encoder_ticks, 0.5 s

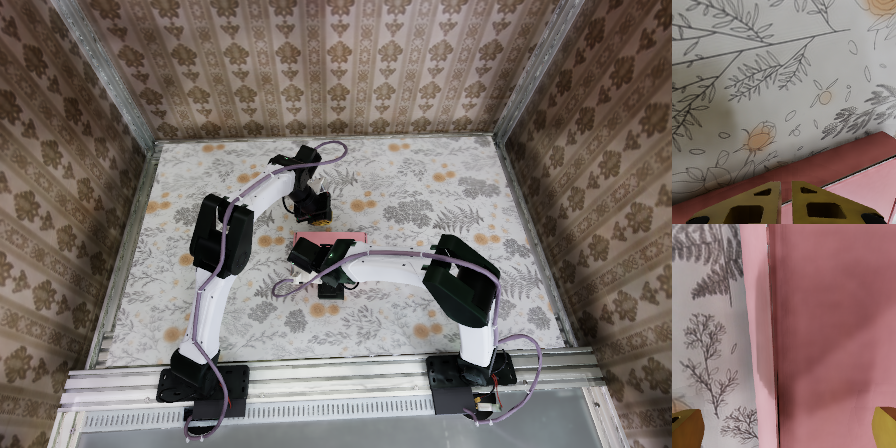R joints 60 111 73 -40 20 -29, 247 6 43, 40 0 -92, 92 -6 39, 72. L joints -27 133 109 -55 25 -26, 400 18 50, -6 -45 -89, -5 -89 45, 0. Camera -146 25 935, 52 -3 -86, -5 -100 1
2733,3308,2873,1598,2277,1713,72,1736,3557,3284,1419,2332,1747,0

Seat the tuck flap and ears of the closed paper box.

2727,3321,2887,1590,2297,1708,76,1736,3557,3284,1419,2332,1747,0
